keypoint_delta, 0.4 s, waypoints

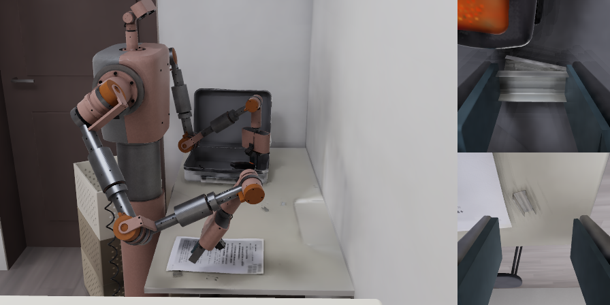R -97 799 1329, -53 85 6, -10 1 -100, 32. L 117 846 2156, 0 100 0, -68 0 73, 30. Camera 879, 0 34 94, 100 0 0

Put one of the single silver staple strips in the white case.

R500500500500500495501500504 L500500500492500510509500492
